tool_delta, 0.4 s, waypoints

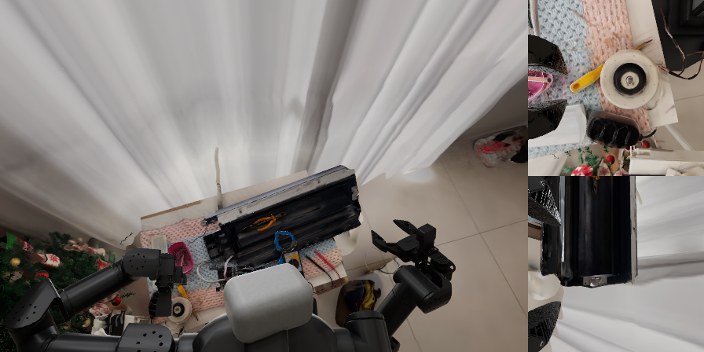R 436 1099 310, -36 58 73, 91 5 41, 92. L -312 1231 122, -11 99 -7, -99 -11 -3, 30. Camera 1312, 1 91 41, 100 -1 0

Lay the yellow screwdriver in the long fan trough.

L499492532489477455501
